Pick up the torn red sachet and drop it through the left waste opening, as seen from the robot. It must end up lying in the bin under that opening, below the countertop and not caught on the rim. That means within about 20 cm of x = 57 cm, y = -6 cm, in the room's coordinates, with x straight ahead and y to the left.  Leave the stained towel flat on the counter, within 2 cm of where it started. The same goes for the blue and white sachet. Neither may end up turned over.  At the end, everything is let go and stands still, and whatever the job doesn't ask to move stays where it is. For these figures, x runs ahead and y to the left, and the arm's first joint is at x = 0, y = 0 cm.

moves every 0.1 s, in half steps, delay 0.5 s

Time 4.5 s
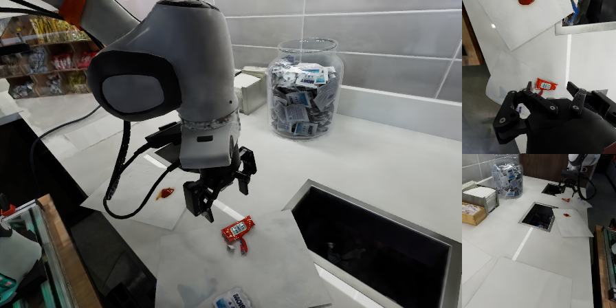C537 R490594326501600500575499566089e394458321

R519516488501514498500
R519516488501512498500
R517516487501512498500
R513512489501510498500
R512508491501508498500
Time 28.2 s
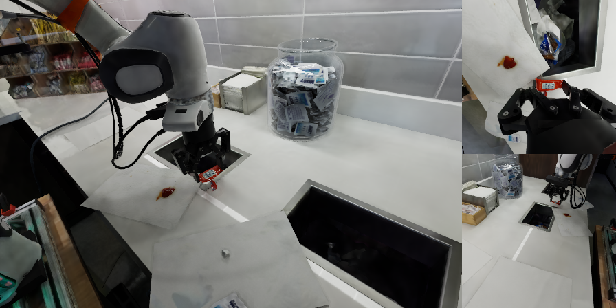C537 R477597358501600501582499557067e390457327

hold
hold
hold
hold
hold
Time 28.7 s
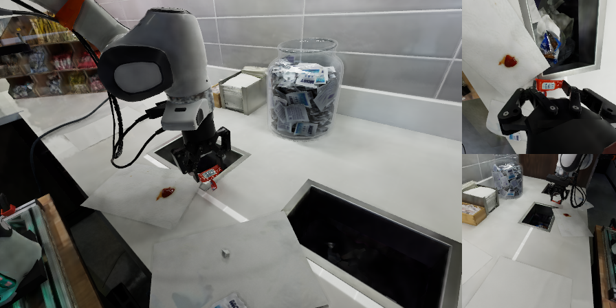C537 R477596357501600501582499557067e390457327

hold
hold
R492502523
R481502545
R470500568
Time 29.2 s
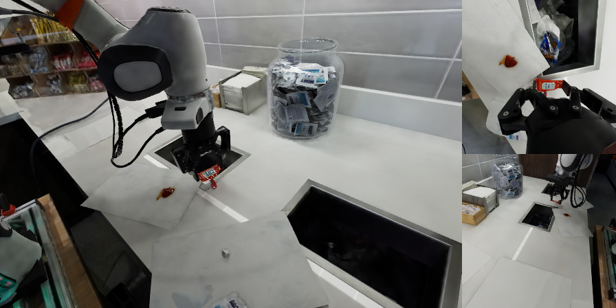C537 R477596357501600501582499557067e389457327

R463500585
R464498583
R463498585
R464500583
R466500575
R465508577
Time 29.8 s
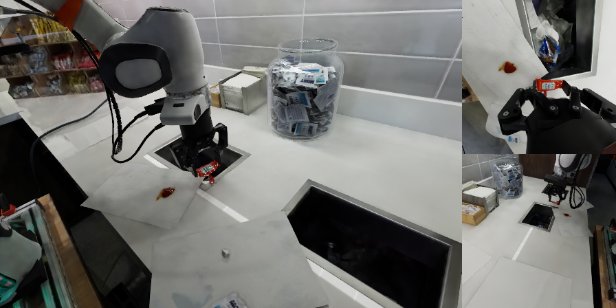C537 R475596363501600501582499558067e389457328

R467518578
R472526569
R478532563
R488532549
R494530538
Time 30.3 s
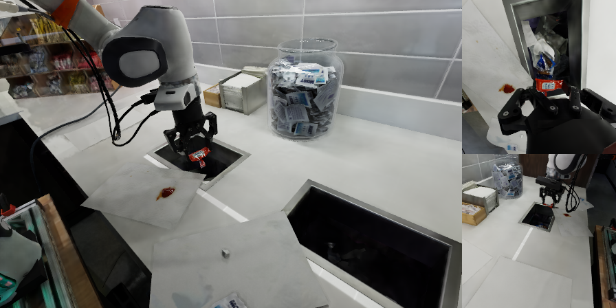C537 R468595379501600501581499558067e387457331

R501522526501502498522
R506516517502502497522
R508512514502502497521
R508510514502502497511
R506510513
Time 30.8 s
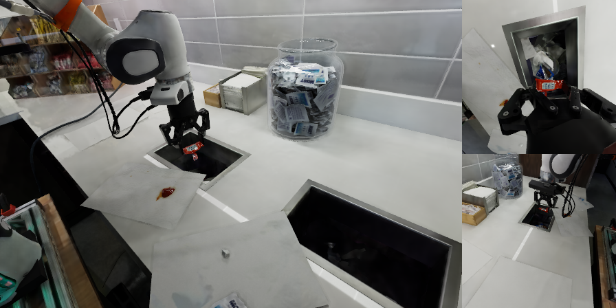C537 R461598389500600500581500558067e387458335

R506512513
R506512510
R505510507
R505504503
R505500499
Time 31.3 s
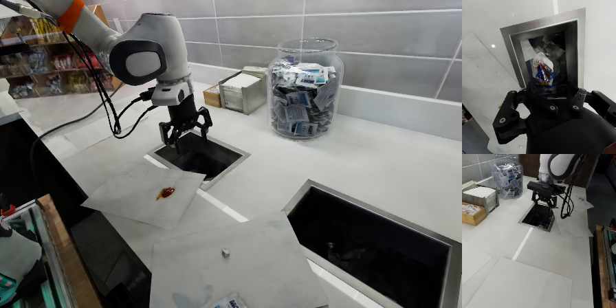C537 R461599391499600500582501558089e388459336

R504498498
R502496497
R499480497
R498462499
R497428498
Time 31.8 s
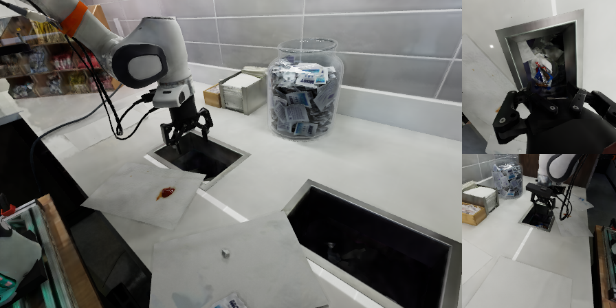C537 R462601393501600500582499557089e389460338

R491400495
R487384490
R484380488
R480414486
R480448486
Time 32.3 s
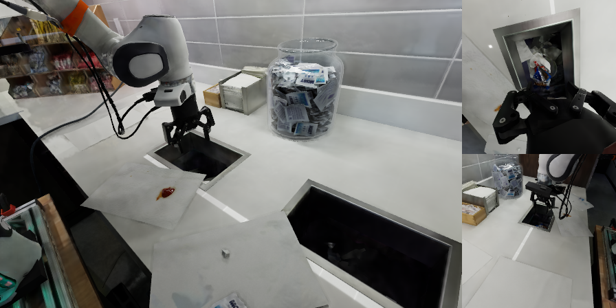C537 R463599393502600501582498557089e389459337

R480478486
R480494486
R482498487
R482498487
R485496489
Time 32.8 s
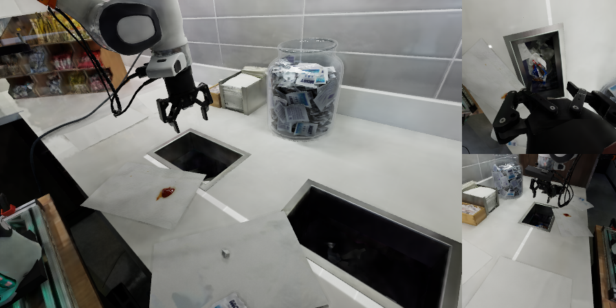C537 R464582394503600502582496557089e382455331

R491494492
R493494496
R495494497
R497498498
hold
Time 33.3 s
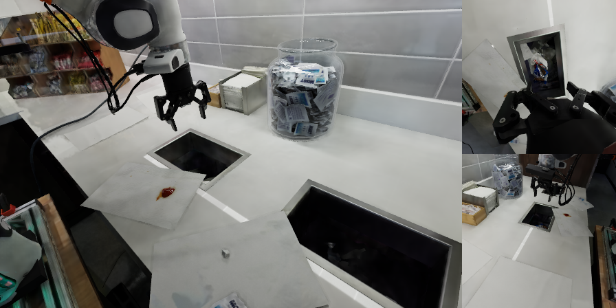C537 R463581393501600501582498557089e381455330

hold
hold
hold
hold
hold
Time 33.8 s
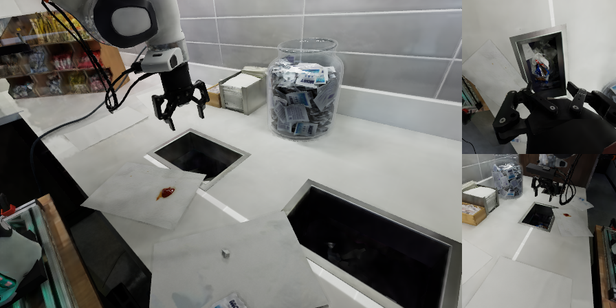C537 R462580392501600501582499557089e380454329

hold
hold
hold
hold
hold
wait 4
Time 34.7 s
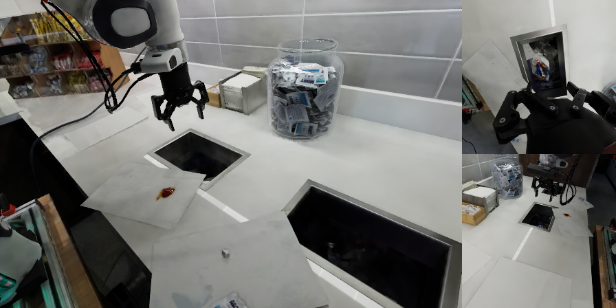C537 R462580392500600500582499557089e380454329

hold
hold
hold
hold
hold
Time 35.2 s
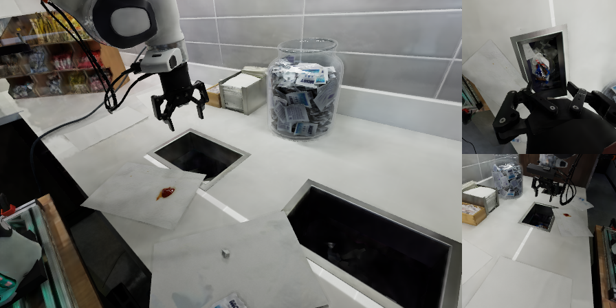C537 R462580392500600500582499557089e380454329

done
